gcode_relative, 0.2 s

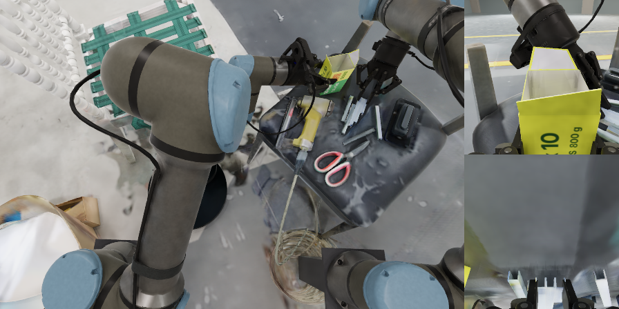R 528 -383 24, -62 28 -74, -41 -91 0, 26. L 580 -263 76, 24 -91 -34, -97 -26 0, 54. Camera 76 3 759, 33 3 -95, 4 -100 -2

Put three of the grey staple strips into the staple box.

T1 G91 G1 X0.6 Y-5.6 Z9.5 A-0.5 B-1.3 C0.0 S0.2
T2 G91 G1 X0.0 Y0.0 Z0.0 A0.0 B0.0 C0.0 S14.0
